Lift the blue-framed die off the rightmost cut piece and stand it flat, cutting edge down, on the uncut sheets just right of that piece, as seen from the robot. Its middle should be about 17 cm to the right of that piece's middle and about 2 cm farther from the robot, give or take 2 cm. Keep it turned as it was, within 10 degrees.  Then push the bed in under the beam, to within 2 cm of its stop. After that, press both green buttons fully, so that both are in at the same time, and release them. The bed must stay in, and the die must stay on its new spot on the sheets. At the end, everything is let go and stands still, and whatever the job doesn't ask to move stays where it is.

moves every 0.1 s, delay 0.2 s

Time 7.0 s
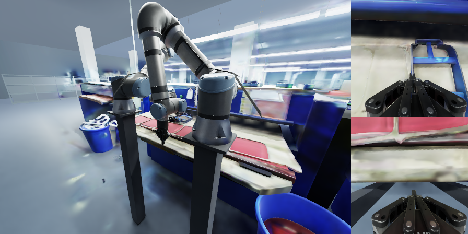C518 R484607428500600500580500440001 L510600562521591534585500447005

L500495500
L500496500
L500498500
hold
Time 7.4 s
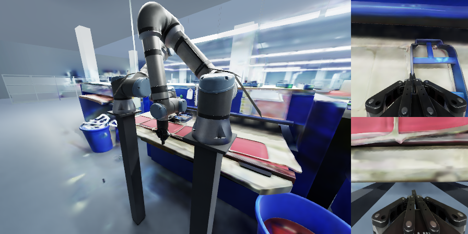C518 R484607428500600500580500440001 L510598561521591535585500447005

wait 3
L509501496
L518501491
L533501483
L545501477
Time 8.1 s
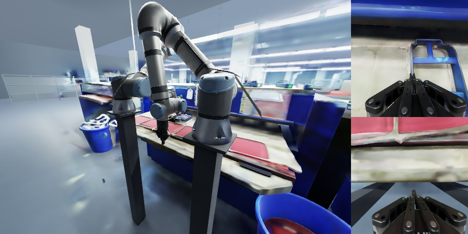C518 R484608428500600500580500440001 L511598561522591535585500447005

L555502471
L560502468
L564502466
L565502465
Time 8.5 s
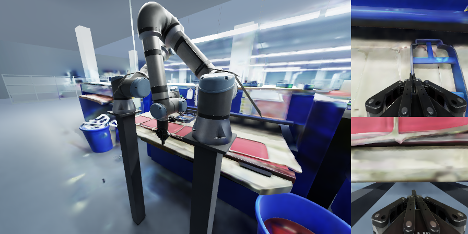C518 R484608428500600500580500440001 L522598556522591535585500447005

L563502467
L560502468
L549503474
L539504479
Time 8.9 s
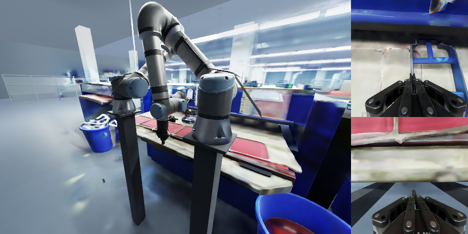C518 R484608428500600500580500440001 L536598549522591535585500447005

L527508485
L518512490
L510513494
L505514497
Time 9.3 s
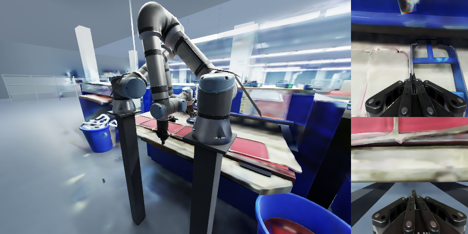C518 R484608428500600500580500440001 L546598543522591535585500447005

L503513499
L501512500
L501509500
L500507500
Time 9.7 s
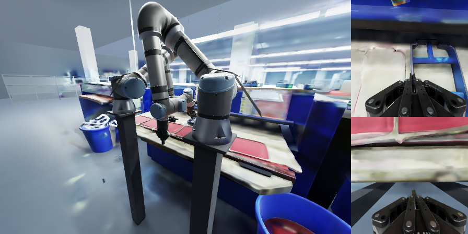C518 R484608428500600500580500440001 L548601542521591535585500447005

L500505499500500500524
L500504499500500500524
L500503499500500500524
L500502499499500500524
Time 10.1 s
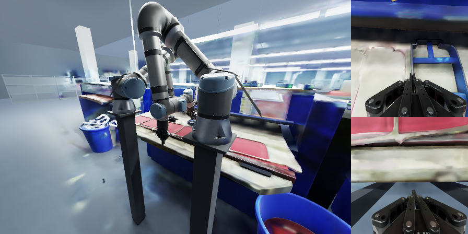C518 R484608428500600500580500440001 L548603543522591535585500447005

L500502499499500501517
hold
hold
hold
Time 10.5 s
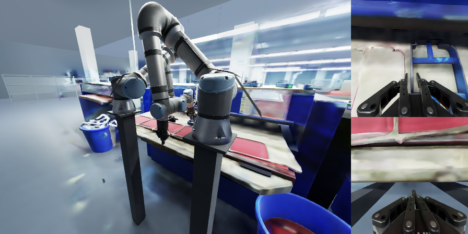C518 R484608428500600500580500440001 L548603542522591535585500447029

hold
hold
hold
hold
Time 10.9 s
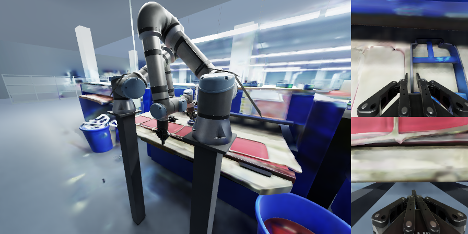C518 R484608428500600500580500440001 L548604542521592534585500447028

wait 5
L499489499
L497478497
L490463500501500499500
L484451504502501499500
R501508501 L470446520504502497493
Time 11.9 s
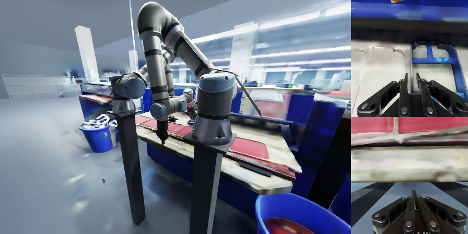C518 R484608428500600500580500440001 L548600542521591535585500447028

R501516501 L457444535506503496493
R501528502 L448445548507504495488
R501537503 L441445556508505494488
R502540504 L442446563509506494487
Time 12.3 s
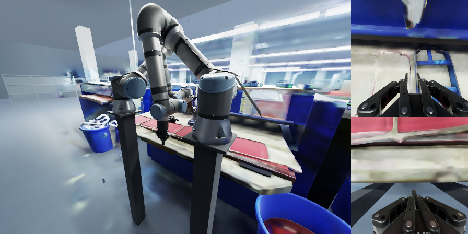C518 R485610429500600500580500440001 L540587547524589537584500445025

R503539505 L443445567509506494490
R506529508 L451448567509505494489
R508520510 L457450566509504494491
R511511514 L465453565508502494491
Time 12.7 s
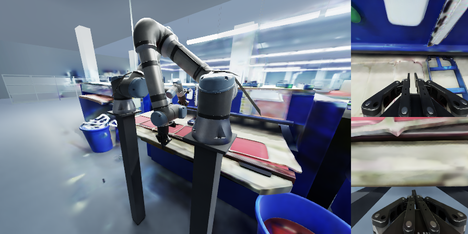C518 R485619430500600500580500440001 L527574563531585542581500442014

R512506516 L471456564507501495493
R517503522 L478458563507501495492
R523501529 L482459563506500495494
R530501538 L487465554505500496494
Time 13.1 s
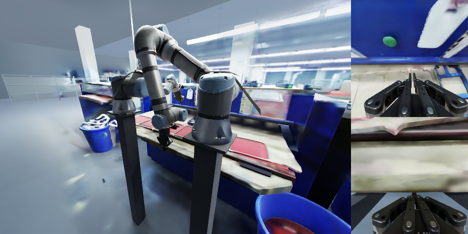C518 R487622433500600500580500440001 L519563578535581547580500440006

R535500545 L491471545504500497495
R543500555 L494480531503500498500
R549499563 L496488519
R554499570 L498494511
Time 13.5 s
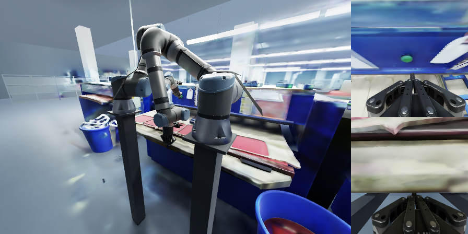C518 R494622442500600500580500440001 L516555590538577551580500440001

R557499575 L499497506
R557499575 L499499503
R556499574
R552498568
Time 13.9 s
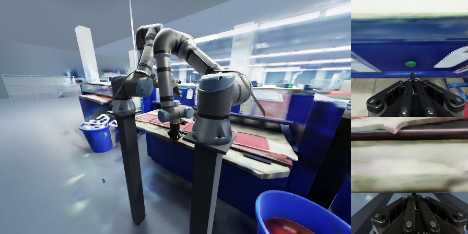C518 R507622458500600499580499440001 L515553593539577552580500440001

R548498562
R541498553
R535498545
R527499535
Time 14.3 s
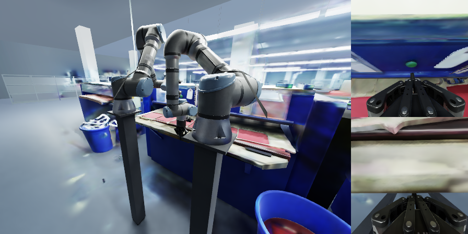C518 R519622474500600500580500440001 L515553593539577552580500440001

R520499527
R513500517
R508500510
R505500505
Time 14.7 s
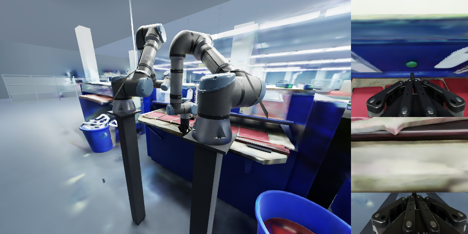C518 R525622482500600500580500440001 L515553593539577552580500440001

R503500503
R502500502
hold
hold
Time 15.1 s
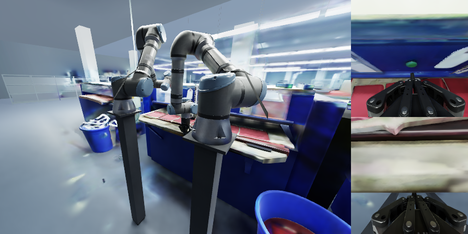C518 R526622483500600500580500440001 L515553593539577552580500440001

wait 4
R498489497
R496478494
R497457492
R497440490
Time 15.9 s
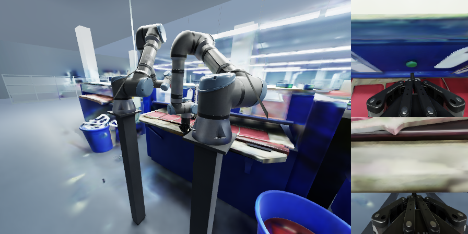C518 R526621483500600500580500440001 L515553593539577552580500440001

R515430497504500497499
R534424505508500494499
R558427516512500491499
R577431524515500489499
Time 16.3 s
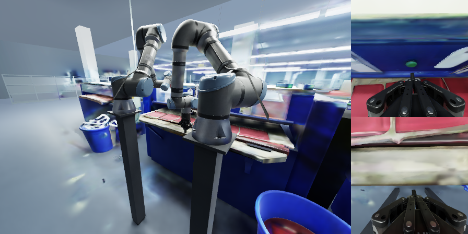C518 R527607482502600502580500440001 L515553593538577551580500440001

R589434530517500487499
R597437534518500487499
R600437536519500486499
R602438536519500486499
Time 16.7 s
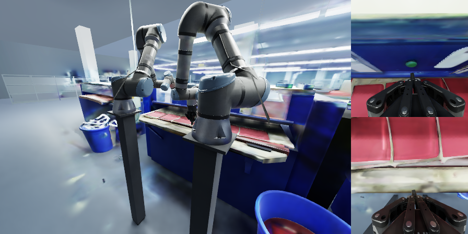C518 R546591489511598514580500440001 L515553593538577551580500440001

R603438536519500486499
R603438536519500486499
R603438537519500486499
R602438538519500485499
